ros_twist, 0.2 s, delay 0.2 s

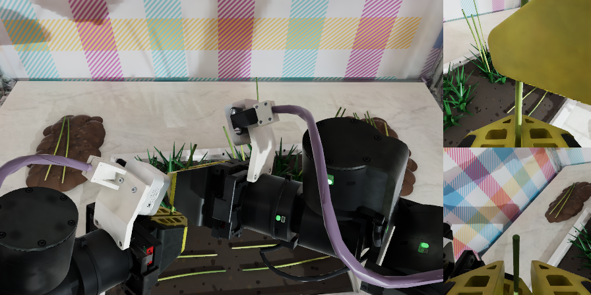R 212 41 272, 45 87 -19, 66 -47 -58, 17. L 191 48 217, 64 -66 -39, -66 -73 15, 2. Camera -30 -1 585, 68 -1 -73, -1 -100 0

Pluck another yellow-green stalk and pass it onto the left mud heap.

right_twist: {linear: {x: -0.012, y: -0.061, z: -0.007}, angular: {x: -0.19, y: -0.23, z: -0.04}}
right_gripper: {position: 0.036}
left_twist: {linear: {x: 0.087, y: 0.122, z: -0.013}, angular: {x: 0.13, y: 0.28, z: 0.22}}
left_gripper: {position: 0.000}
